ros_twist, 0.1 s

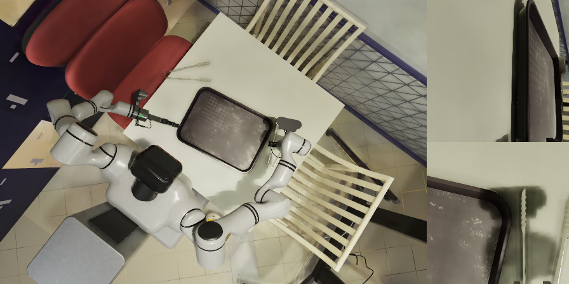R 408 -298 78, 5 1 -100, 39 -92 1, 29. L 208 146 40, 32 -81 -50, 14 -48 87, 30. Camera 177 -100 1261, 6 4 -100, 60 -80 1

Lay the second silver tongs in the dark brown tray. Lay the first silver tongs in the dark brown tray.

right_twist: {linear: {x: 0.000, y: 0.000, z: 0.000}, angular: {x: 0.00, y: 0.00, z: 0.00}}
right_gripper: {position: 0.030}
left_twist: {linear: {x: 0.060, y: 0.052, z: 0.060}, angular: {x: 0.50, y: -0.21, z: -0.54}}
left_gripper: {position: 0.030}
